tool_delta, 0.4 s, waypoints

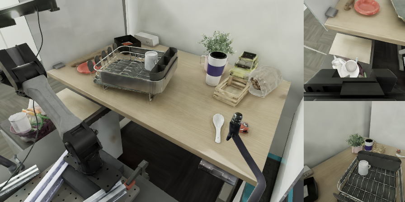R -555 586 767, 24 78 58, 93 -1 -37, 31. Camera 784, 1 61 79, 100 -1 0

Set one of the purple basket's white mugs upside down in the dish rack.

R487514543500499499501
